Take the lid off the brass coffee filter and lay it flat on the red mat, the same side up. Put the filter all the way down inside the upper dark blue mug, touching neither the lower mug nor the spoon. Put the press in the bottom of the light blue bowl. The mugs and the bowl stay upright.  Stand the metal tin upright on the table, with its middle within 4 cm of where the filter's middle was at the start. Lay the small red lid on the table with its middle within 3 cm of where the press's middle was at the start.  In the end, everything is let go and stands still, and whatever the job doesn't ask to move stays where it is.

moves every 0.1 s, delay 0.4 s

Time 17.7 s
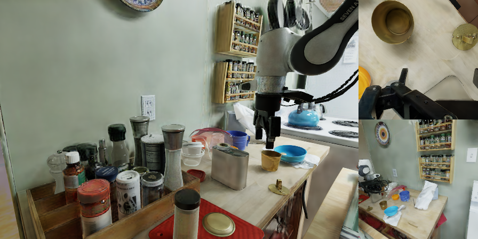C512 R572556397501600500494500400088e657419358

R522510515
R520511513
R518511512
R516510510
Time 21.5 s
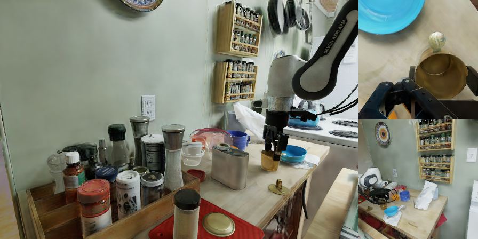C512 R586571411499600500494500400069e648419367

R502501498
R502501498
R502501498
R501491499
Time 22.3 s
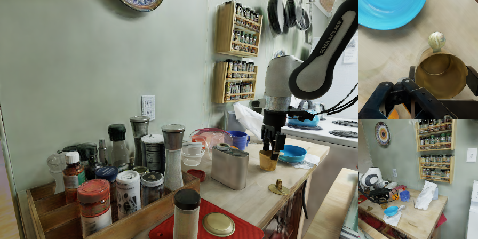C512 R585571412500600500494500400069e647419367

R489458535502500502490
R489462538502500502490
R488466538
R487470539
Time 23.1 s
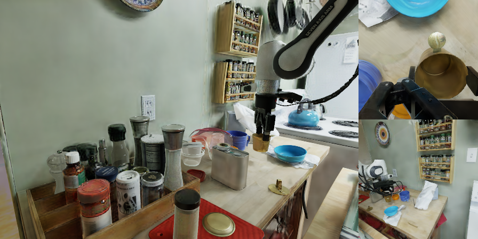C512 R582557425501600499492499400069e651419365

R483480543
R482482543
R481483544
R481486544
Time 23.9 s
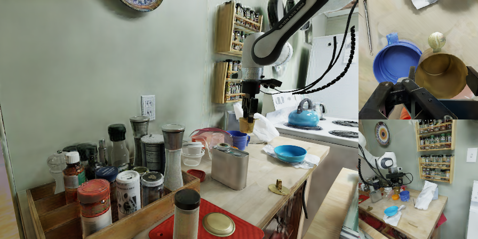C512 R575546449500600499492499400069e645420374

R488503517
R488502515
R489500512
R489500508
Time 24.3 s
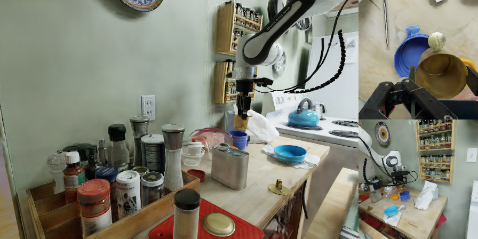C512 R572545459501600499492499400069e640421380

R490500505502498502490
R490501504502498502490
R490502504502498503490
R490501504502499503490
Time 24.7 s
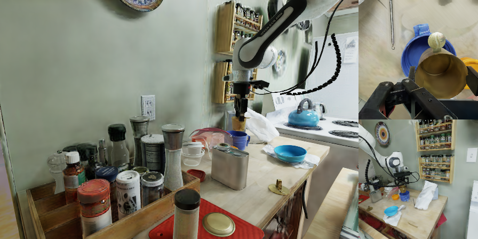C512 R571548463502600498492499400069e636423384

R490499504502499503490
R490496504502499503490
R490494504503499503490
R490493503503499504490
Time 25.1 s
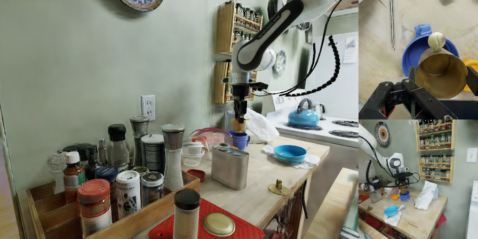C512 R571551463503600498493498400069e634424385

R490493503503499504490
R492493501502499503490
R494494498
R496495496
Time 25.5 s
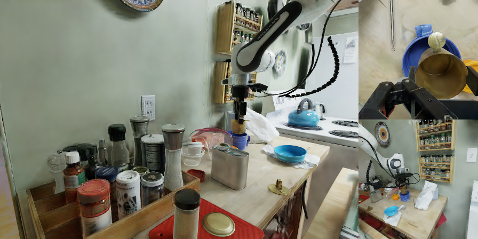C512 R571551464503600498493498400069e634424386

R497496495
R499497495
R500499496
R501500496
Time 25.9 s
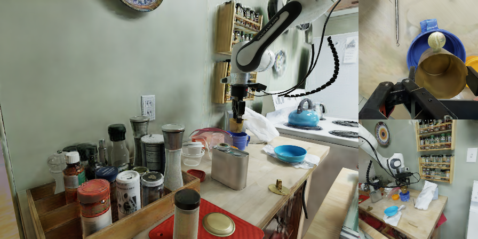C512 R569550465501600500494500400069e634424386

R502501497
R502502497
R502501498
R501501499
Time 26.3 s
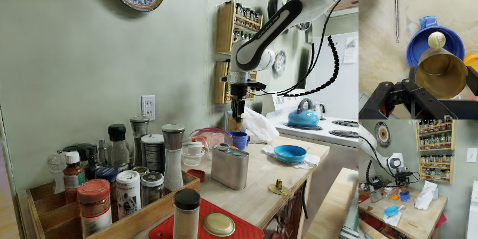C512 R568549465500600501494501400069e634424385

R501500500
hold
hold
hold
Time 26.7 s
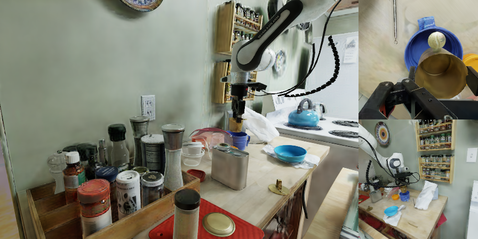C512 R569550464500600500494500400069e634424385

R499511503
R498522506
R498532507
R498539507
R498537507
R498533507
R498525507
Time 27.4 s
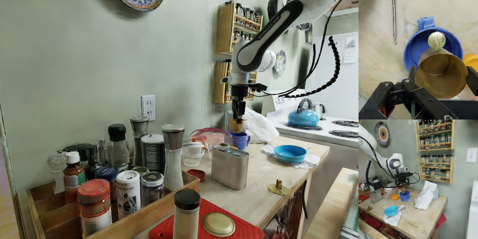C512 R569551464500600500494500400069e634424386

R498519506
R498513506
R498509505
R498507505500500500519
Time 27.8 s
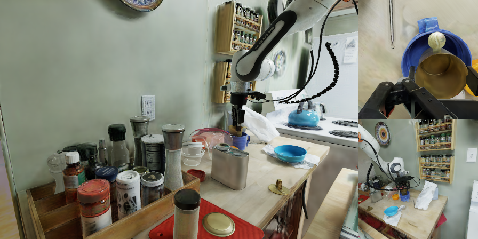C512 R569560464500600500494500400069e630426389

R498506505500500500519
R498506505500500500519
R499506505500500500512
R499506504
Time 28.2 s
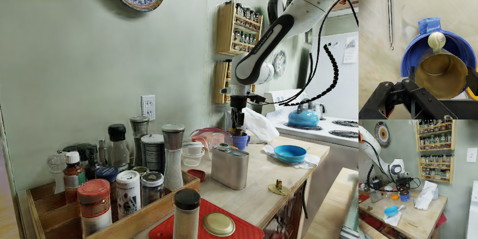C512 R569563465500600500494500400069e629427391

R499505504
R498503503
R497501502
R497500502
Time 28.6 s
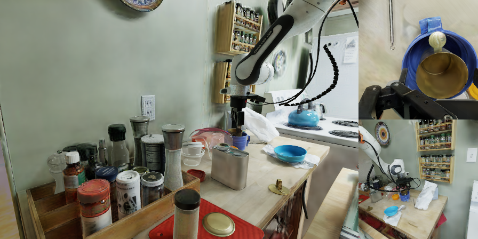C512 R569563465500600500494500400088e629427391

R498499501
hold
hold
R501489498
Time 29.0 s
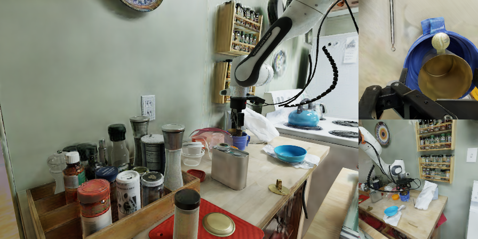C512 R569565466500600500494500400087e628428392

R501479497
R503470486499500499460
R505463474499500499460
R508466461499500499460
R511472451500501499470
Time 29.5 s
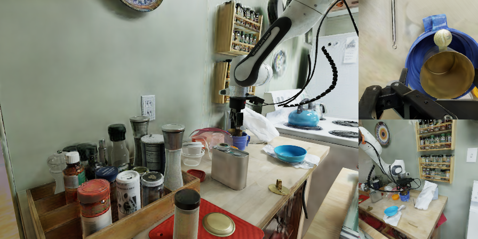C512 R568564467499600501494501400087e628428392

R514483444500502498481
R516490440500502498491
R516495441
R517498442
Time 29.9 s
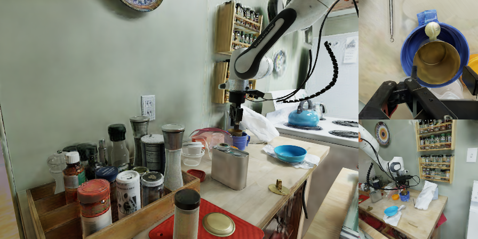C512 R566557463499600500495500400059e631425388

R516500445
R515501446502502499500
R514502447503502499500
R513503448503502500500
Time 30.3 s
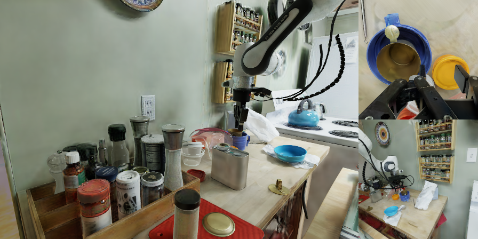C512 R567555448500600498495498400044e637422380

R513503448503502500500
R514503449503502500500
R513503449503502501500
R513503449502502501500
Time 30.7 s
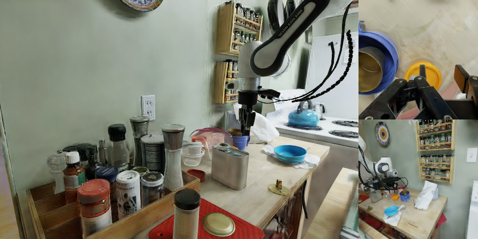C512 R569556433501600497495497400044e641420374

R512503448502502501500
R512503449502502501500
R512503449502502501500
R512504449502503502500
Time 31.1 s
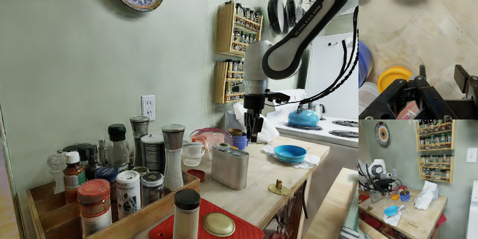C512 R571559419502600498496498400044e645419368

R512505450502503502500
R512506451502503502500
R512507453502502501500
R512507457502502501500
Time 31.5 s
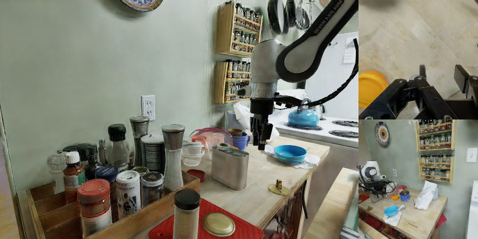C512 R572561405503600498496498400044e649419363

R511505467502502501500
R510505473502503502500
R509505477502503502500
R509506480502503501500
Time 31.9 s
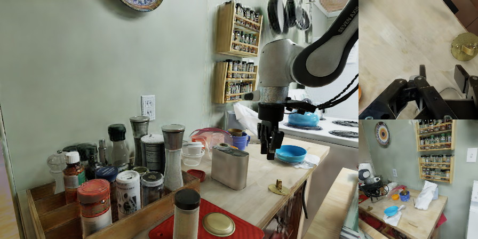C512 R573563391503600498496498400044e652419360

R508505482
R507504485
R507505487
R507506489
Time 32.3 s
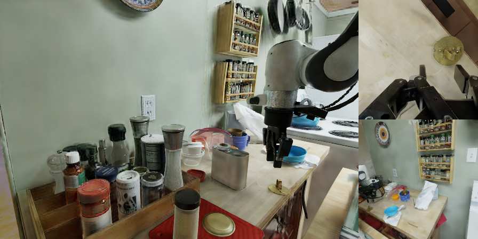C512 R574566382503600499495499400044e653419358

R507508490
R506509490
R506509491
R505507492
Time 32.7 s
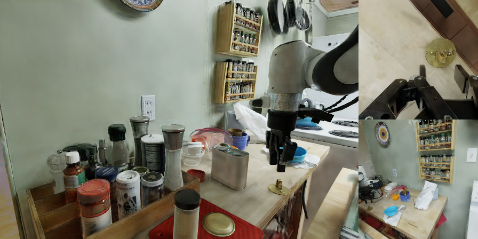C512 R574567379503600499495499400044e653419357

R505506494
R505504495
R505503495
R505503496
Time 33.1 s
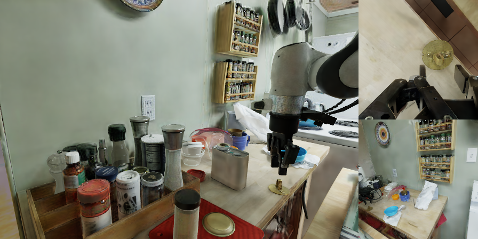C512 R575568378502600500495500400044e652419358

R505502496
R504502496
R503501498
hold
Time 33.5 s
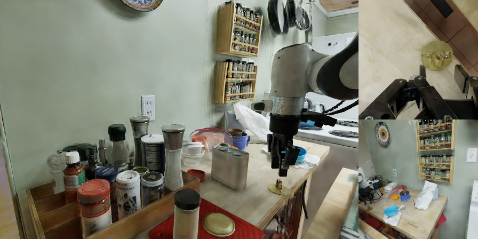C512 R575569377502600500495500400044e651419358

hold
R500498502
R500498502
R500498502
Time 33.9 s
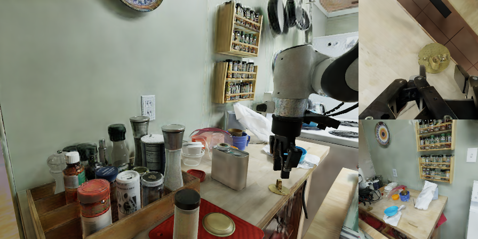C512 R576570376502600500493500400044e651419358

R500498502
hold
hold
hold
hold
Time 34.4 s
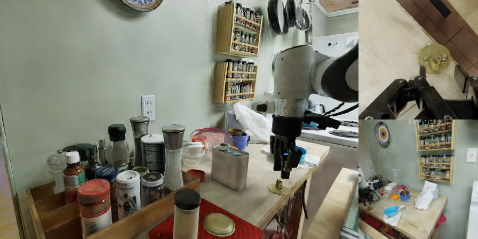C512 R576570376502600500493500400044e652419358

hold
hold
hold
R499511500
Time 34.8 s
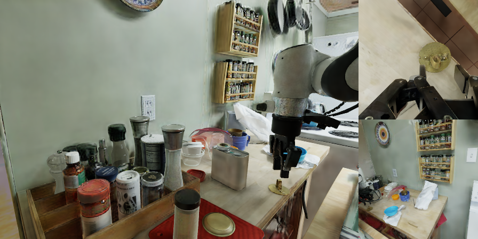C512 R576569376502600500493500400044e651419358

R497521500
R497526500
R497530500
R497527500
R496524500
R495517499
R494512498
R493508498499501501460
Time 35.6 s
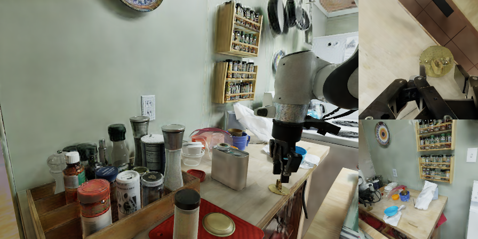C512 R576574377501600501494501400044e647419360

R492506498499501501460
R492505498499501501460
R493505498499501500470
R494505499499501500480
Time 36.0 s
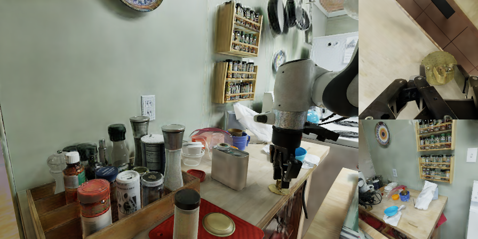C512 R577578377502600500494500400041e641420363

R495505499499501500485
R498505499499501500485
R500505498499501499485
R502505498
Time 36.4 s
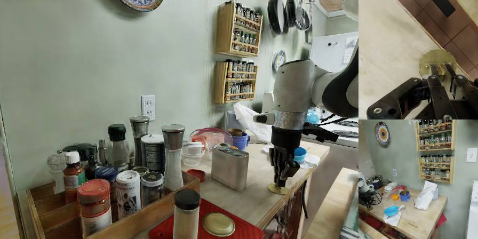C512 R576578377501600500494500400016e640420363

R502505498
R503505498
R503505498
R503494499
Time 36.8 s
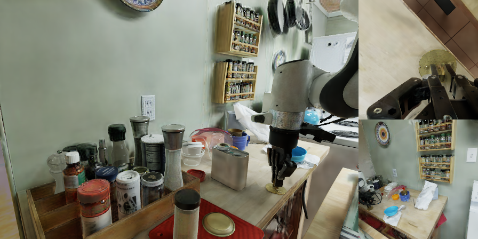C512 R574578377500600500494500400015e639420364

R504483501
R506473511
R508463522
R510462534
R513464541
R516470544499498500490
R517476545
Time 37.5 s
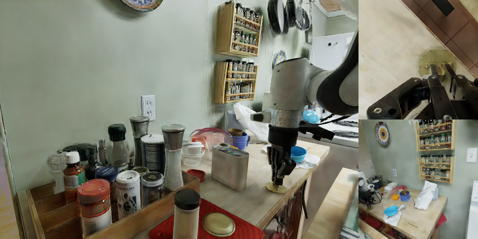C512 R575576378502600499492500400015e641420363

R519480545498497499490
R520482544498497499490
R523482543498497499490
R525482541498497499490
